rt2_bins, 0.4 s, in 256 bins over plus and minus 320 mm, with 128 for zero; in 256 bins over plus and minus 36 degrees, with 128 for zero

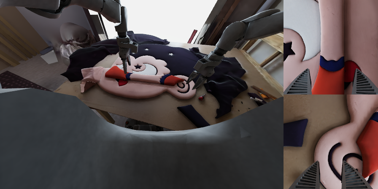R 199 -347 96, -7 17 -98, 93 38 0, 55. L 374 148 125, 0 1 -100, -98 19 0, 108. Base. Head 0 54. Camera -227 27 557, 60 0 -80, 0 -100 0

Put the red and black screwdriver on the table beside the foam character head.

0 121 112 128 135 129 145 136 128 127 129 127 128 127 25 128 128 128 128 128
